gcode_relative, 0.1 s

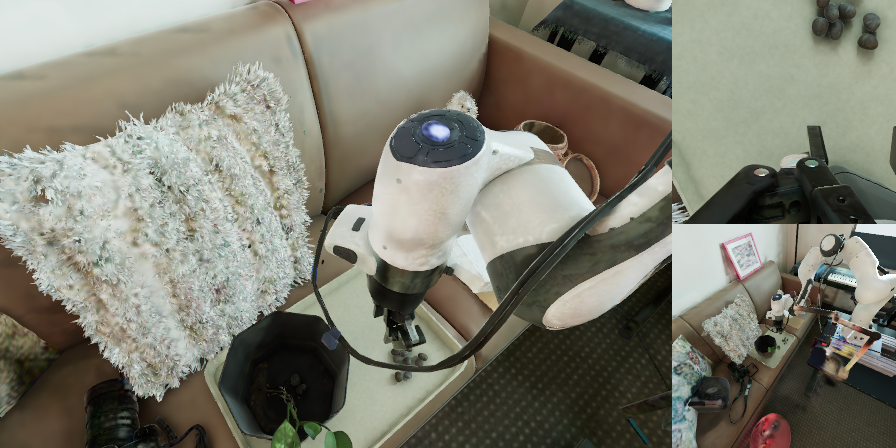R 514 131 169, -1 0 -100, -94 33 1, 38. Camera 381 338 697, 49 -39 -78, -60 -80 2

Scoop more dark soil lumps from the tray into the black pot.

G91 G1 X-2.9 Y-6.3 Z-18.9 A0.2 B0.1 C-2.7 S38.5
